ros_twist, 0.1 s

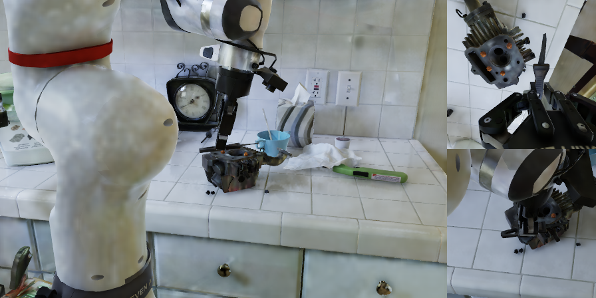R 444 -5 137, -9 19 -98, -94 -35 2, 21. Camera -369 -282 429, 89 30 -34, 32 -95 0

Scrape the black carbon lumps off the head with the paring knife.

twist: {linear: {x: 0.000, y: 0.000, z: 0.000}, angular: {x: 0.01, y: -0.02, z: 0.05}}
gripper: {position: 0.000}
